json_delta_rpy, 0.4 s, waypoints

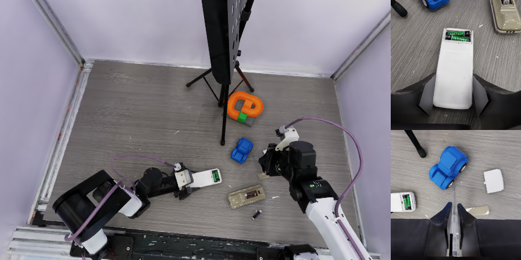R 307 -212 108, 65 31 -70, 19 -95 -24, 10. L 238 13 19, 34 -89 -29, -93 -36 0, 56. Camera 61 6 892, 40 2 -92, 7 -100 1

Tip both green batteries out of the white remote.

{"right": {"position": {"x": 55.8, "y": -39.6, "z": 0.5}, "rotation": {"roll": 1.3, "pitch": -22.6, "yaw": 14.1}, "grip": 0.00}, "left": {"position": {"x": 2.0, "y": 7.3, "z": -9.6}, "rotation": {"roll": 2.1, "pitch": 0.5, "yaw": 1.5}, "grip": 0.18}}
